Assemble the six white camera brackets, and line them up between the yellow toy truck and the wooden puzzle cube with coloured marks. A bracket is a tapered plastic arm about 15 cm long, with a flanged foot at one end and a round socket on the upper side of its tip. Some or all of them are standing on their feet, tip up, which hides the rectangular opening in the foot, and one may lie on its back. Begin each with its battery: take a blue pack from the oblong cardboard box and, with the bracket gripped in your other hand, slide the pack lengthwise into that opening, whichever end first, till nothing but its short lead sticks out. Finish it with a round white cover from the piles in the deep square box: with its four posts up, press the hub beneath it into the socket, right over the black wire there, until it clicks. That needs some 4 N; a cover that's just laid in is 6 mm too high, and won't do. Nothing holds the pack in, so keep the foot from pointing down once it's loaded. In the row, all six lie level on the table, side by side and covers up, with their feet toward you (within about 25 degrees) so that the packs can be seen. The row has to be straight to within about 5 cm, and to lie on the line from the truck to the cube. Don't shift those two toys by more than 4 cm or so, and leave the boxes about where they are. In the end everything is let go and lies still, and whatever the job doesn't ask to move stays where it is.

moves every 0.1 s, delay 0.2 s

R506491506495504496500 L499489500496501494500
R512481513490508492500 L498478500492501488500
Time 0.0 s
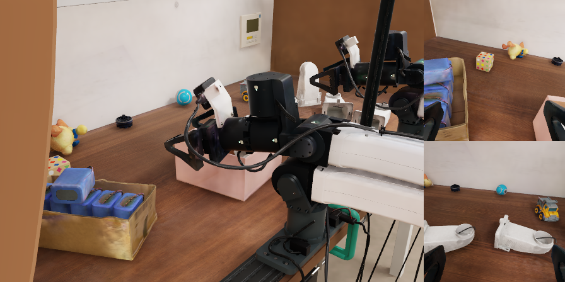C523 R567577532418517554554493584093 L483577433413514547545487588093

R516467518488511491500 L497462500490502486500
R515458519489512493500 L496452501491503489500
R514459518488511493500 L496453502491503489500
R514461518488512493500 L496454503491504488500
R514461519488512493500 L495455503491504488500
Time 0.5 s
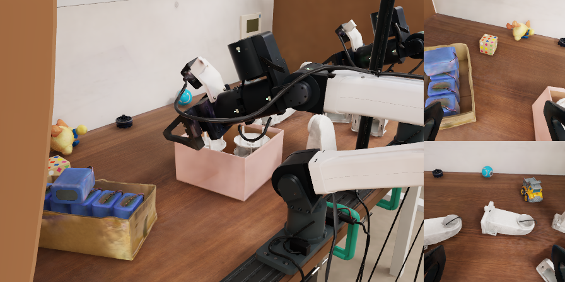C523 R574570538432542560565498576093 L482569432420543542542491590093

R515461520488512493500 L494454502491504489500
R515462522489513493500 L495455503491504489500
R514462521489512493500 L494455503491504489500
R514462521489512492500 L493455503491504489500
R515462522489513492500 L493456503491504489500
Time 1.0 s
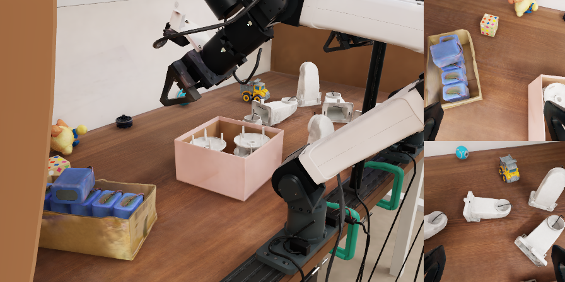C523 R582559545450564558577502564093 L482555432436569534543496590093

R512468520493511494500 L493468503495503495500
R509475517497509496500 L493481503
R508482512499507497500 L498489501
R507484510499506497500 L499491501
R507485510499506497500 L498491501
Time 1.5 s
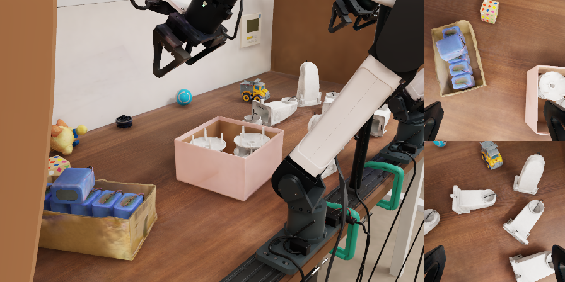C523 R586550550464577553584502555093 L480547433446579528545499589093

R507485510499506498500 L498492501
R507486510499506498500 L499494501
R506487509500505498500 L499497500
R504490507502503499500 L500499500
R503492506502503500500
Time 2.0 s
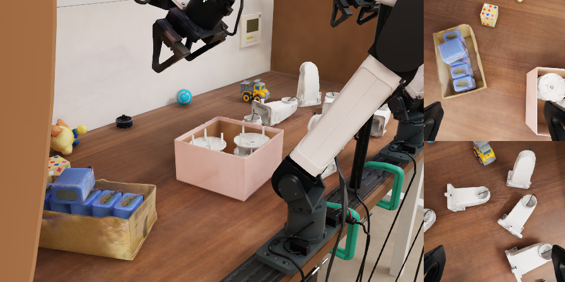C523 R588547552469581550586501551093 L480545433444578529546500589093

R503494505502503500500
R503493505502502500500
R502493505
R502495504
R501497502
